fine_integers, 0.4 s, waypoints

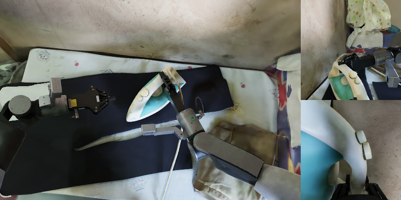R 513 26 126, 85 52 -9, 7 5 100, 28. L 423 178 141, 32 -93 -19, -94 -33 1, 0. Camera 171 29 948, 30 3 -95, 11 -99 0
51293,2582,12585,9321,16864,15412,2778,42316,17769,14125,16221,-11381,13211,0

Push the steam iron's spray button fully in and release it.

52799,172,11529,9410,16117,15289,0,42925,14176,14404,17622,-12635,11869,0
